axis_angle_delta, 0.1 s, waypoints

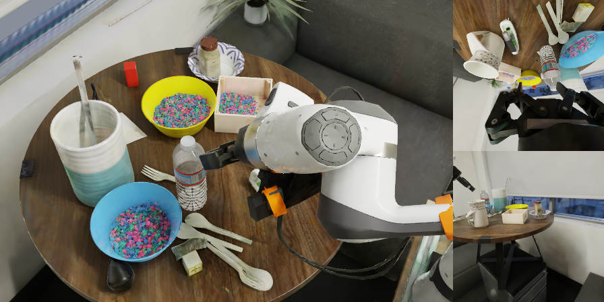R 485 131 199, 56 -35 -75, 54 84 2, 89. Camera 222 640 888, 30 -56 -77, -88 -48 0

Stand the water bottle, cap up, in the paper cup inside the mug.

position: 2.2 3.2 0.0; rotation: 0.27 0.85 0.45 4.8
